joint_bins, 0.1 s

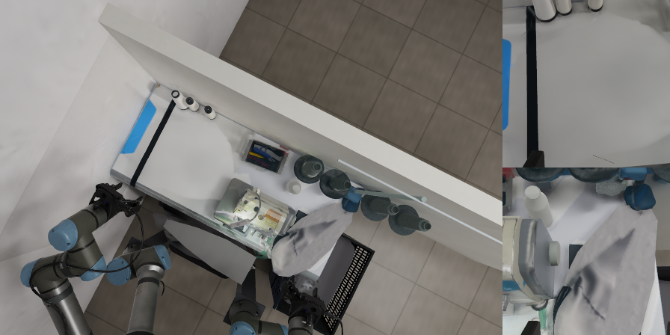R joints -74 -54 -112 -77 83 15, 374 -368 574, 48 -1 -88, -1 -100 1, 88. L joints -47 -55 -112 -85 71 44, 377 352 562, 46 -5 -89, -8 -100 1, 88. Camera 621 -26 1615, 4 2 -100, 46 -89 0

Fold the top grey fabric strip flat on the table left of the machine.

128 128 128 128 128 128 255 126 128 126 130 130 137 255
